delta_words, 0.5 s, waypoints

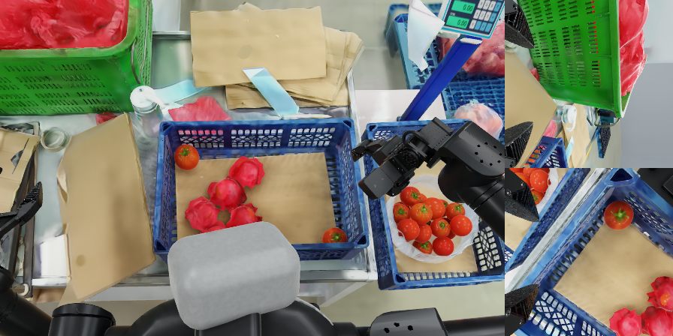R 278 976 389, -19 97 14, -65 -23 72, 82. L -487 888 356, 33 26 91, 94 -1 -34, 92. Camera 1397, 1 92 38, 100 -1 0

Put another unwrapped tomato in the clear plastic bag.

R left 204 down 11 away 35 tipaway 9 ccw 4 tipleft 5 open 1
